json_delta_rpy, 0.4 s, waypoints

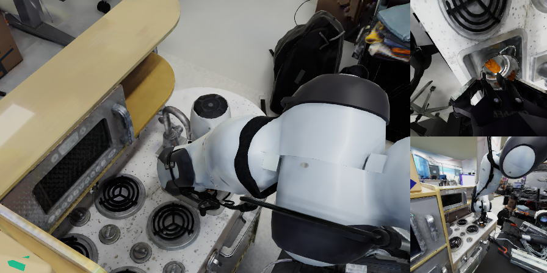R 595 -119 27, 8 -14 -99, 95 -31 12, 31. Camera 275 432 983, 33 -54 -78, -85 -52 0

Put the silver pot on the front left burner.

{"arm": {"position": {"x": -17.5, "y": 13.5, "z": 7.4}, "rotation": {"roll": 4.9, "pitch": -1.0, "yaw": -13.1}}}
